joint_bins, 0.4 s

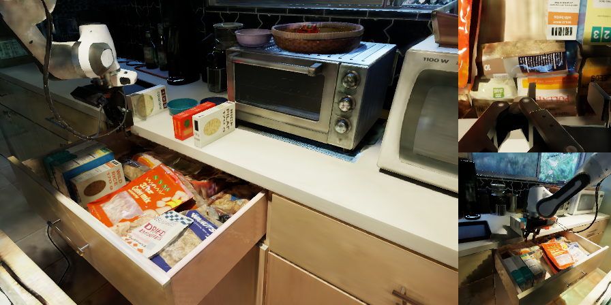R joints 14 22 13 -115 -11 141 37, 557 267 239, 6 -1 -100, 7 100 -1, 59. Camera 31 -589 673, 69 53 -49, 60 -80 -3

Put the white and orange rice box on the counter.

130 133 127 128 126 133 132 184
